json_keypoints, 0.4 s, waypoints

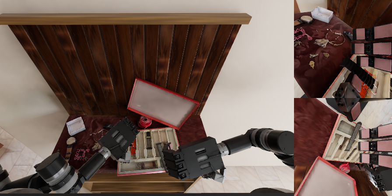R 324 -148 103, -48 33 -81, 51 86 5, 48, tips -26 91 161, -29 139 166, -35 162 143, -32 181 117. L 442 125 54, 9 -58 -81, -98 -18 2, 21, tips -20 -100 155, -29 -131 148, -41 -137 114, -40 -155 88. Base. Camera 111 0 741, 69 0 -73, 0 -100 0
{"right": {"points": [381.5, -187.9, 200.7, 306.9, -177.2, 101.4, 341.5, -119.2, 104.7], "thumb": [-26.5, 91.2, 161.3], "index": [-29.2, 139.0, 166.5], "middle": [-34.5, 161.7, 143.5], "ring": [-32.1, 180.5, 116.7]}, "left": {"points": [431.2, 194.1, 151.8, 421.4, 120.9, 55.0, 462.1, 128.4, 54.0], "thumb": [-20.3, -99.5, 154.8], "index": [-29.0, -130.5, 148.1], "middle": [-40.9, -137.5, 114.4], "ring": [-39.6, -154.8, 87.7]}, "base": [0.0, 0.0, 0.000]}

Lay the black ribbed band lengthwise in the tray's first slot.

{"right": {"points": [381.2, -188.0, 200.3, 306.5, -177.2, 101.1, 341.1, -119.4, 104.3], "thumb": [-27.6, 90.7, 161.8], "index": [-29.2, 138.9, 166.4], "middle": [-34.4, 161.8, 143.6]}, "left": {"points": [436.0, 192.1, 153.1, 421.8, 118.1, 57.5, 462.1, 120.7, 58.0], "thumb": [-21.7, -98.9, 156.2], "index": [-28.9, -131.7, 149.1], "middle": [-40.8, -137.9, 114.7], "ring": [-39.4, -155.6, 88.3]}, "base": [-0.2, 0.0, 0.000]}
